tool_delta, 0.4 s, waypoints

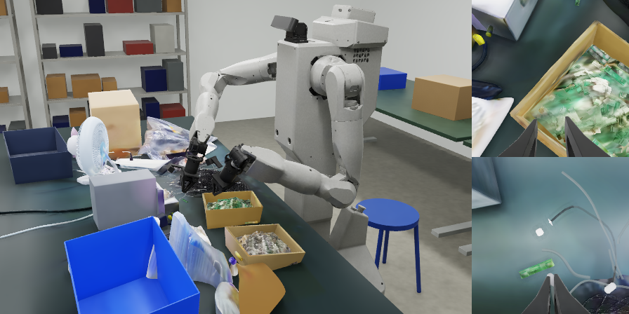R -225 846 1894, -31 95 -7, -27 -2 96, 3. L -73 752 1669, -42 82 37, 65 -1 76, 24. Camera 892, 0 34 94, 100 0 0

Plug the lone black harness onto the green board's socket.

R501496500501500500497 L500500500500500500501
